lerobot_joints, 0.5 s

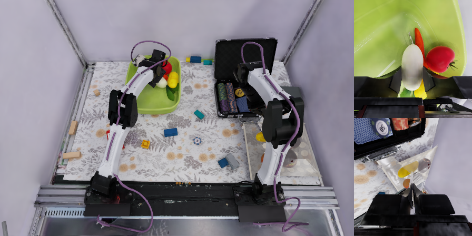R joints 9 113 95 -82 34 14, 315 -343 143, -4 -57 -82, -2 -82 57, 2. L joints -19 152 139 -45 -25 -69, 603 149 39, 58 24 -78, 73 -59 36, 54. Camera -182 6 950, 51 2 -86, 1 -100 -2
{"right_j1.pos": 8.7, "right_j2.pos": 113.3, "right_j3.pos": 95.4, "right_j4.pos": -82.1, "right_j5.pos": 34.1, "right_j6.pos": 14.2, "right_grip.pos": 2, "left_j1.pos": -19.1, "left_j2.pos": 152.1, "left_j3.pos": 138.6, "left_j4.pos": -45.2, "left_j5.pos": -24.7, "left_j6.pos": -68.8, "left_grip.pos": 59}

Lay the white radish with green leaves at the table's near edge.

{"right_j1.pos": 8.7, "right_j2.pos": 113.3, "right_j3.pos": 95.4, "right_j4.pos": -82.1, "right_j5.pos": 34.1, "right_j6.pos": 14.2, "right_grip.pos": 0, "left_j1.pos": -19.4, "left_j2.pos": 145.6, "left_j3.pos": 133.7, "left_j4.pos": -47.9, "left_j5.pos": -24.5, "left_j6.pos": -69.4, "left_grip.pos": 54}
